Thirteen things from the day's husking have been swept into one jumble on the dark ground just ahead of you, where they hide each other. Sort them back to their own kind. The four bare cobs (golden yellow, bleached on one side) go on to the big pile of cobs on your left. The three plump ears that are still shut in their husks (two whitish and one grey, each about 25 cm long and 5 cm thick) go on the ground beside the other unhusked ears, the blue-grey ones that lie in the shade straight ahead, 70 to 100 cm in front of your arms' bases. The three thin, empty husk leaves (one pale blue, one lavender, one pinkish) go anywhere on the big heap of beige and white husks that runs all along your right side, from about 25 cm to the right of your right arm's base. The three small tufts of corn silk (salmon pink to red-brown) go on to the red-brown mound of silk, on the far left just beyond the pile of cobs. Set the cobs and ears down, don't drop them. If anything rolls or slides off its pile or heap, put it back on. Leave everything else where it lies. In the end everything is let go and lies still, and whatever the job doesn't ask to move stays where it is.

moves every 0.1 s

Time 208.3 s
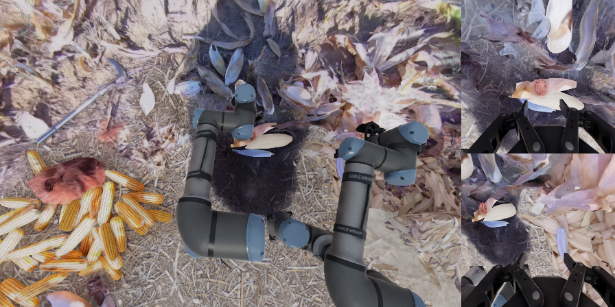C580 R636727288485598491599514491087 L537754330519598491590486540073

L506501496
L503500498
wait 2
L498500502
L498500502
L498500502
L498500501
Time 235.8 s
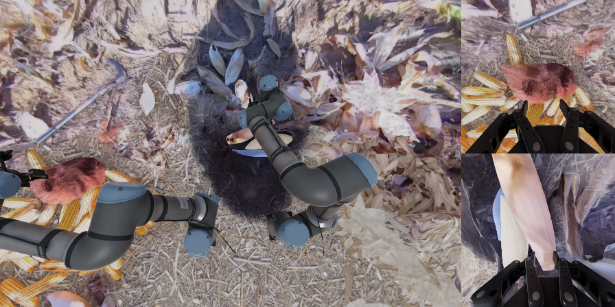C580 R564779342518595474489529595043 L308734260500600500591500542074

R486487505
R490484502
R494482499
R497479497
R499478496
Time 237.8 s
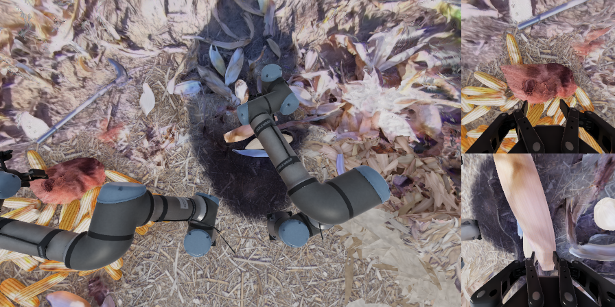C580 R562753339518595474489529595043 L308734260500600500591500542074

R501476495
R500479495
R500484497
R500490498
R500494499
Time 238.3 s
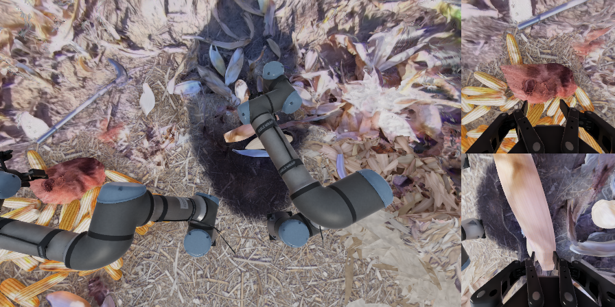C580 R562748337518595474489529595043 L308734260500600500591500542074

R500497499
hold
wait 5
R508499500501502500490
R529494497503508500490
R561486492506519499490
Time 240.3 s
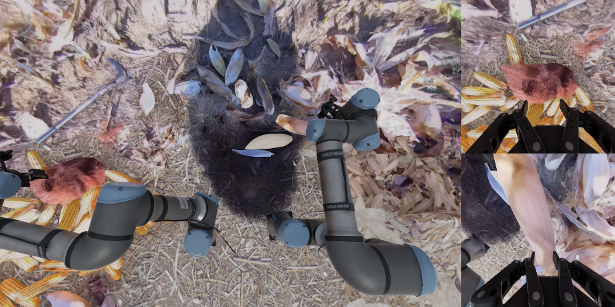C580 R627732312509599488565503576043 L308734260500600500591500542074

R575487431510536495490
R587485404513547494490
R589486383515554492490
R571489401512545494490
R567490387513550493490
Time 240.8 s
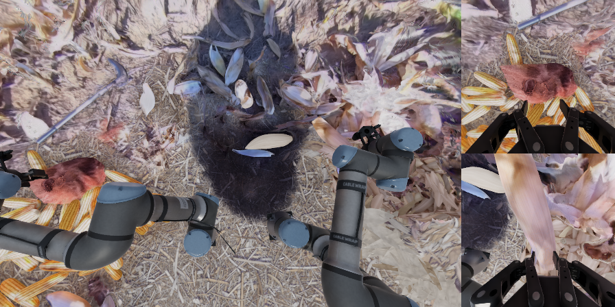C580 R653727284512599497592490537043 L308734260500600500591500542074

R556493383513550492490
R541496408510539494490
R534497408510539493490
R525499419508534494490
R518500434507528495490
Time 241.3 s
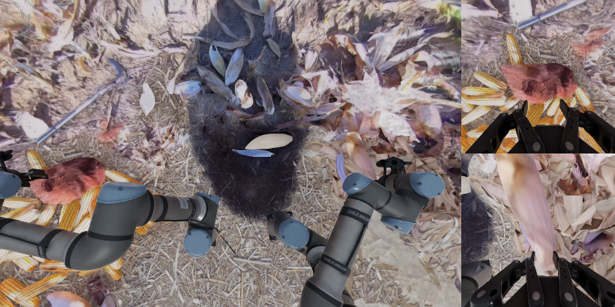C580 R666726256518598501598482494042 L308734260500600500591500542074

R512500453504519497490
R507501471503512498490
R504501485501506499490
R502501492501503500490
R501501496
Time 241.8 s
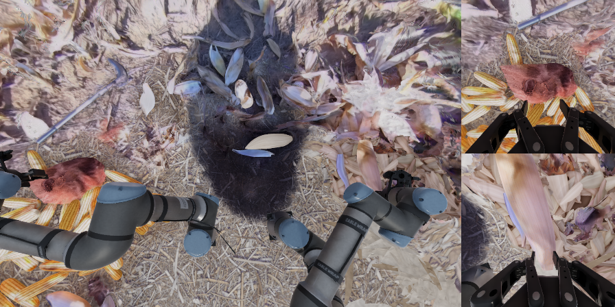C580 R668726246521598502596480481042 L308734260500600500591500542074

R501500498
hold
hold
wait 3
R501506501
R502512502
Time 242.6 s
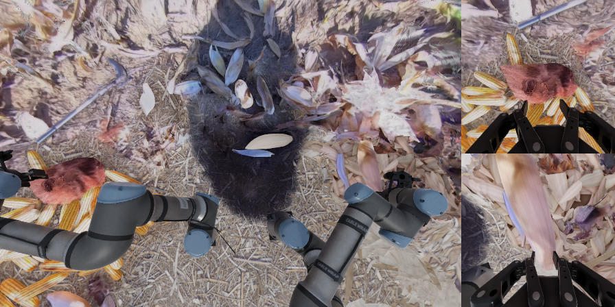C580 R668726246520598502596481480042 L308734260500600500591500542074

R503517502500499501490
R503522501
R503524501
R503521500
R503522500500499501490
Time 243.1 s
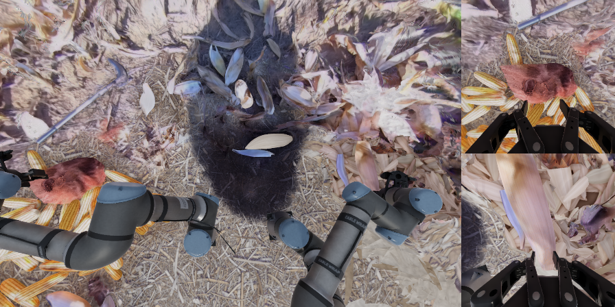C580 R669732247519598503596481481042 L308734260500600500591500542074

R503522500
R503523501500499502490
R503524501
R503525501
R503522500
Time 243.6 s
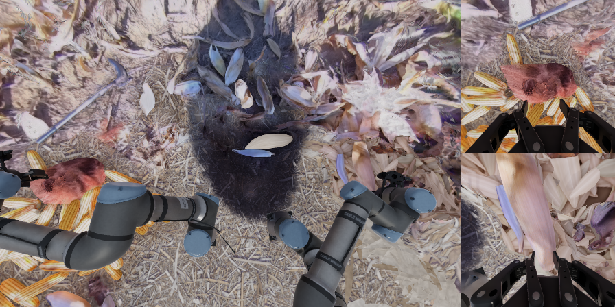C580 R670738247518598503597483482042 L308734260500600500591500542074

R503522500500499501490
R503522500
R503523500500499502490
R503524501
R503525501500499502490
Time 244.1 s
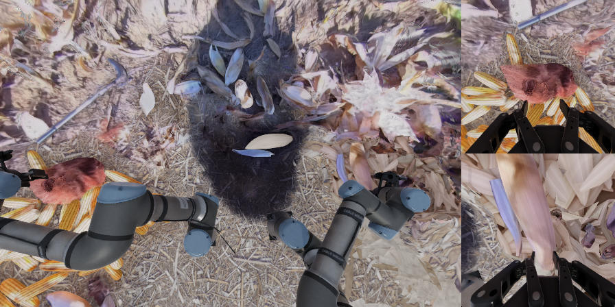C580 R671745247517599503597484483042 L308734260500600500591500542074

R502522501
R502518500
R501514499
R500512499
R500510499
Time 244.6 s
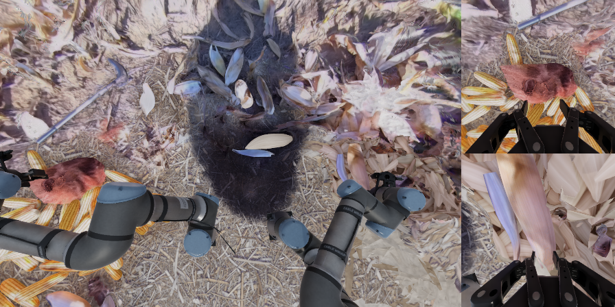C580 R672750248516599503597485483042 L308734260500600500591500542074

R500510499
R500509499
R499507499500500500518
R499505499500500500518
R499503499500500500518
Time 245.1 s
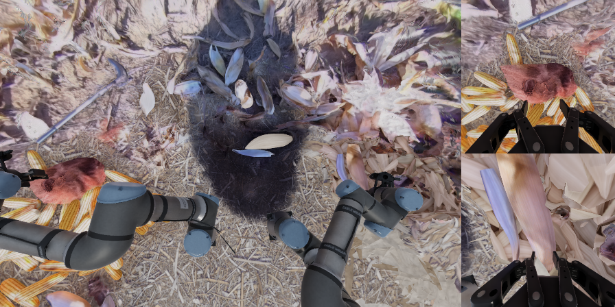C580 R672752248516599503597485483044 L308734260500600500591500542074

R499502500500500500518
R499502500500500500514
hold
hold
hold
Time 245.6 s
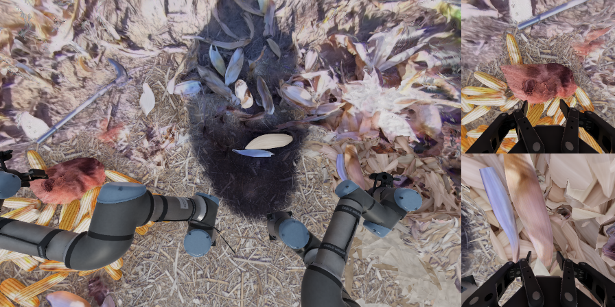C580 R672753248516599503597485483060 L308734260500600500591500542074

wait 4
R500493499
R499487499
R498482499
R498477499
R497476500
R497476500
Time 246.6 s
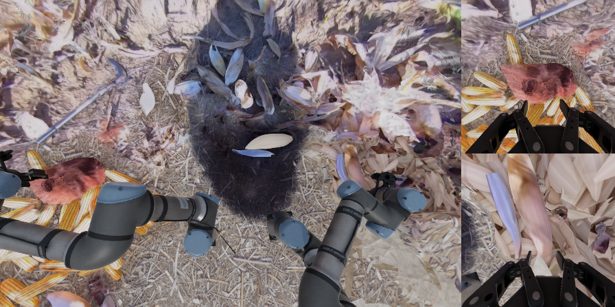C580 R671748247516599503597485483060 L308734260500600500591500542074

R496475500498500503509
R495475499496500506509
R494475499494500509509
R494478499494500510509
R494478499493500511511
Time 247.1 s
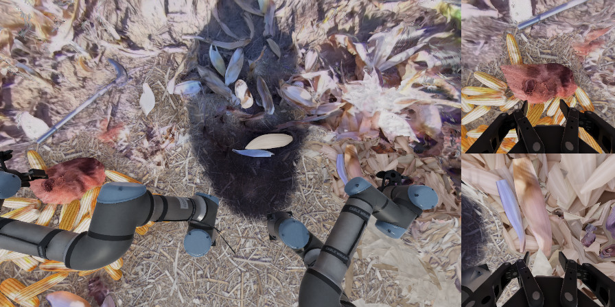C580 R669741247510600499598490484069 L308734260500600500591500542074

R493478499493500511510
R493477499492500512510
R494479499493500511510
R494479499493500511510
R493478499493501511509
